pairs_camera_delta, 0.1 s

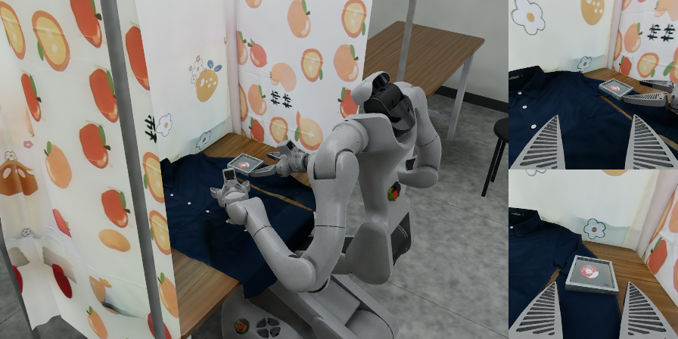R 26 -20 2136, -71 3 70, 55 -61 58, 114. L -88 63 1925, -11 -15 98, 98 -19 8, 119. Camera 1236, 0 -83 -56

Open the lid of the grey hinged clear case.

R: position x=+2 y=-2 z=-4 rotation rx=+5.6 ry=+0.5 rz=-2.5 grip=-6 | L: position x=-7 y=-13 z=+22 rotation rx=-1.0 ry=+3.7 rz=+4.9
